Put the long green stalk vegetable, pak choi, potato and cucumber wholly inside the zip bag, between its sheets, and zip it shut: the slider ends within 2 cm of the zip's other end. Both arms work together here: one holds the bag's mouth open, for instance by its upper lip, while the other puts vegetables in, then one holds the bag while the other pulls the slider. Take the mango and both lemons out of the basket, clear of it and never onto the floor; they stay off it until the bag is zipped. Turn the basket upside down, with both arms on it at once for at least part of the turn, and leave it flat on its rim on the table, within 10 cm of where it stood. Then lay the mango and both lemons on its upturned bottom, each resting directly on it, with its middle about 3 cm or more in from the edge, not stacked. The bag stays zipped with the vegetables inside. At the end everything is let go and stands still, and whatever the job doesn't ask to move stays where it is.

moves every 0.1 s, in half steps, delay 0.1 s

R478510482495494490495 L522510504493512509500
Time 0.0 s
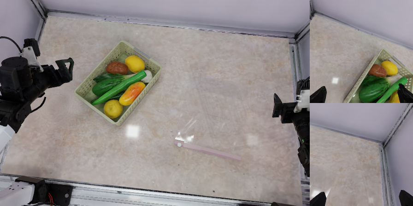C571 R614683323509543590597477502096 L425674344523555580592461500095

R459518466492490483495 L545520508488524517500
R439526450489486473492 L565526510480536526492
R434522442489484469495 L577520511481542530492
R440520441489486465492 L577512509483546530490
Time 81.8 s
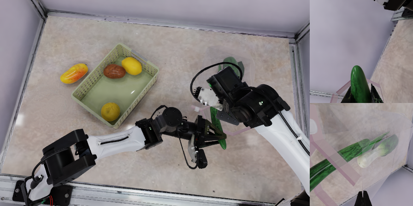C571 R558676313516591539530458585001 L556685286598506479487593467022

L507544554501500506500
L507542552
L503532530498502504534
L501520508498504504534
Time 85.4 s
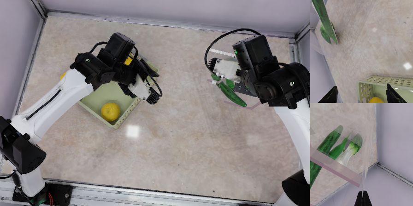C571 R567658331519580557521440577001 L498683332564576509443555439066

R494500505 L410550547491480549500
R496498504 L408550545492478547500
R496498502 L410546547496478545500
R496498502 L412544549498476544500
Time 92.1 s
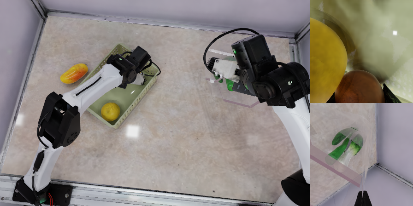C571 R567658332518580557521440577001 L462723360466583544471535411053

L496506496498500502492
L496506496498500502492
L498504496498500502495
L498504496498500500495
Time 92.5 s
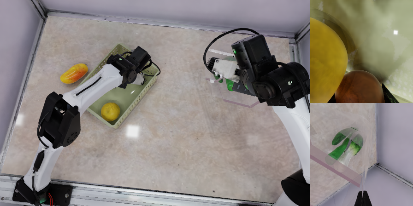C571 R567658332518580557521440577001 L462723360465583544471535411050

L498504496498500500506
L498504496
L500504496
L501504494
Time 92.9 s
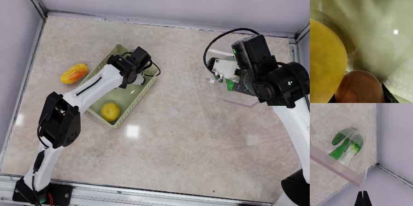C571 R567658332518580557521440577001 L462723360465582545470535411051

L501504494
L500504496
L500504496
L500504496
L502504496
L500502496
L500502496
L500502496
L500502496
R495510488496502500500 L497474486
R490520479494502503500 L494446476
R487528471492504503500 L491424471
R485530467490504503500 L489398473500502496500
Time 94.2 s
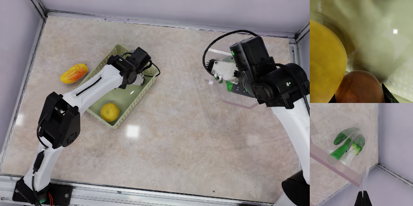C571 R566660330519581555521442578001 L461723359464583543470533411051

R483528473492506505500 L494370484507502491500
R483530473493506507500 L502344496515504487500
R488526479492504505500 L507360505519502486500
R488526477492504505500 L517356506523506484500
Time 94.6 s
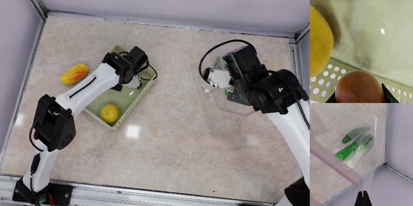C571 R564664325519584551523446581001 L458715353463585537469526409051

R486526477493506507500 L520356500524508482500
R483530473492504505500 L522360496524508482500
R481536468491506507500 L540368480528514475500
R478540464489506507500 L557384464531518471500
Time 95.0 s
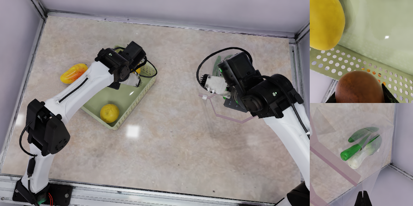C571 R562668321518586547525450583001 L459705351467586539469529409050

R476546458487508507500 L568406451531520469500
R474548456487508509500 L580418450533522465500
R479536470491506507500 L585422460536520460500
R487520485495506507500 L585424464536518458500
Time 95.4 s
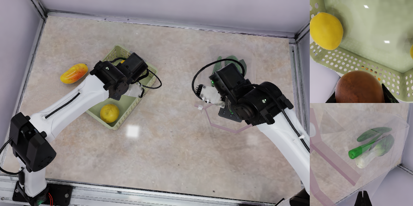C571 R559674314518590540527456585001 L465699338478587544463534414050

R492504501501504506500 L587420463538516454500
R496502504 L589416463538514452500
R496502504 L591416461537514450500
R496502504 L591414461535514450500
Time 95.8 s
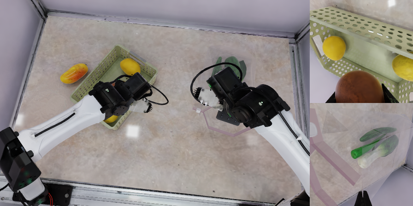C571 R559675312517590539529457586001 L472698329490586550458542420050

R498504504 L591416461535514448500
R498504504 L591414461533512449500
R498504504 L590414459533512449500
R498502502 L592410457533512447500
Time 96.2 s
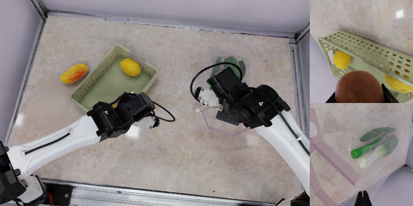C571 R558675312516590540530457585001 L482696317508582557456554428050

L590410455533512447500
L590408455531512447500
L593404461531510445500
L595402465531508445500
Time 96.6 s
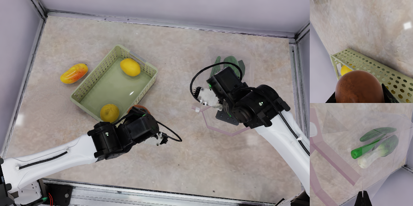C571 R558675313516590540530457585001 L492695305524577559456563436050

L597402469531508445500
L600402470531508445500
L606400476529506443500
L609402479529506443500
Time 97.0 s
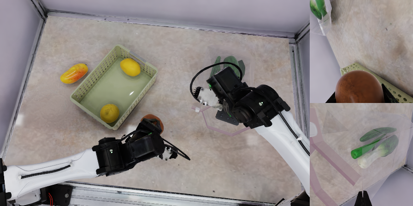C571 R558675313516590540530457585001 L502694296539570560459572444050

L615408485527506445500
L617418489525506449500
L618420493523506452500
L622410494523508452500
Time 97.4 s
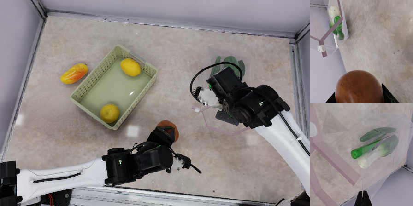C571 R558675313516590540530457585001 L515694291551561561464579450050

L599394503522504454500
L605382502521504450500
L606382498521506450500
L594388499520504454500
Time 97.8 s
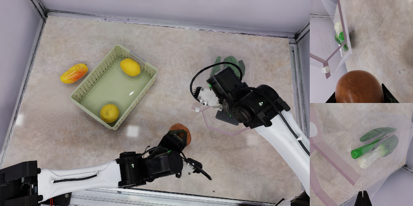C571 R558675313516590540530457585001 L525694289558555560468583455050

L570398501516502460500
L568396499516502460500
L578390500516502456500
L588392496516504454500
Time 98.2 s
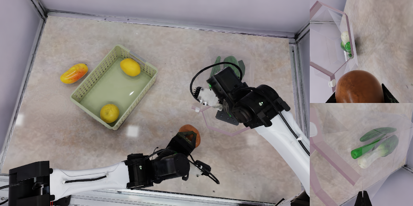C571 R558675313516590540530457585001 L533694288563550560470586459050

L574398495514502458500
L564396496514502460500
L560392498512502461500
L562390498512502461500
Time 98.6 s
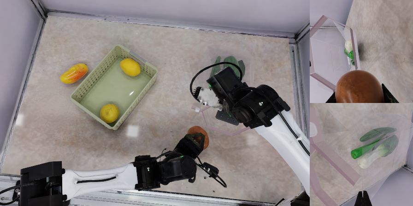C571 R558675313516590540530457585001 L539694287566546559473588462050

L560394498512502461500
L556396497512502463500
L552396497510502463500
L552396497510502463500
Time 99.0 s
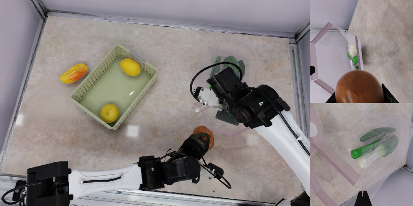C571 R558675313516590540530457585001 L543694287568543559475590464050

L552394497510502463500
L546394496510502463500
L540396496509500465500
L534396497509500465500
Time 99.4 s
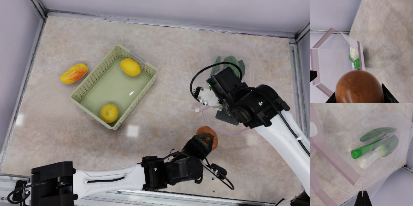C571 R558676313516590540530457585001 L546694286570541559476590465050

L532398499509500467500
L532398501509500467500
L530400499507500467500
L528406501507498469500
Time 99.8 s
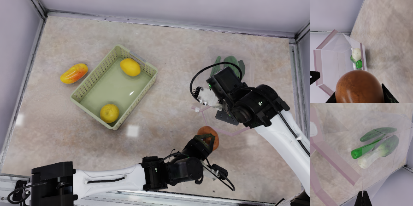C571 R558676313516590540530457585001 L547691286571539559478591466050

L520426500506498475500
L508452501504498483500
L502474504503498492500
L496486504
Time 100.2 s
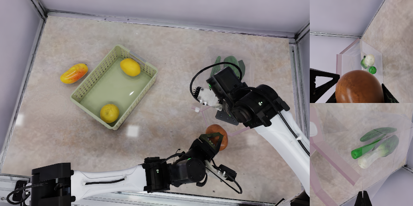C571 R558676313516590540530457585001 L551683285575530559488594468050

L494492505
L494494505
L494496503
L496496502
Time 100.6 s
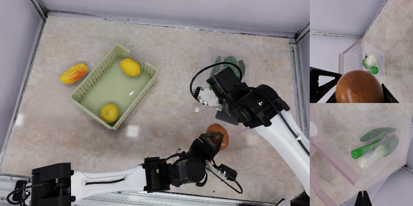C571 R558676313516590540530457585001 L551682286575528559489594468050

L496496502
L496496500
L496496500
L498496500
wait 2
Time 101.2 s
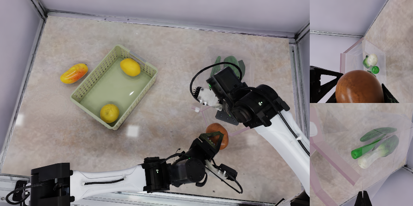C571 R558676313516590540530457585001 L551681286575528560490594469050

L498504500
L498506500
L498504500
L506514525502496500500
L517524551506494497500
L525534572508490495500
L537544587509488493500
